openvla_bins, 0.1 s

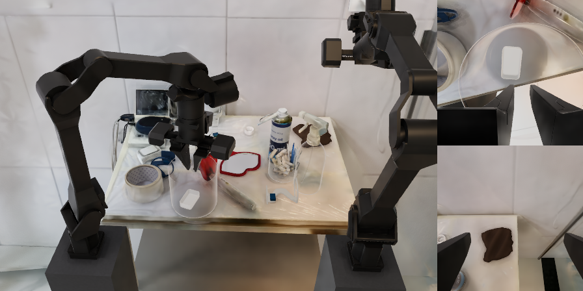R 329 -202 1032, 3 5 100, 100 3 -4, 86. L -61 48 985, -1 81 59, 95 20 -25, 15. Camera 741, 0 -81 -59

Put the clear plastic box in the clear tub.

128 128 128 128 128 128 255 128 124 125 128 128 128 44
